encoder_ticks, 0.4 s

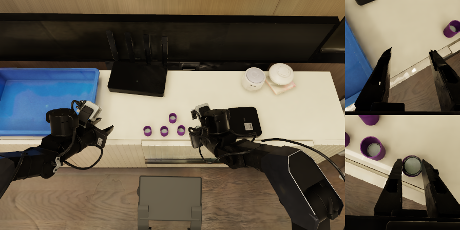R joints 30 115 -83 -9 -14 -4, 498 -93 47, 61 25 -75, 38 -92 0, 20. L joints -20 95 -59 -22 -4 17, 474 204 116, 68 -36 -64, -47 -88 0, 41. Camera 150 1 854, 44 0 -90, 3 -100 2
2386,3353,1099,1947,1889,2004,20,1820,3131,1375,1796,2008,2239,41

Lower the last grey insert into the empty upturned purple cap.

2383,3359,1102,1942,1890,2004,15,1820,3131,1375,1796,2008,2239,42
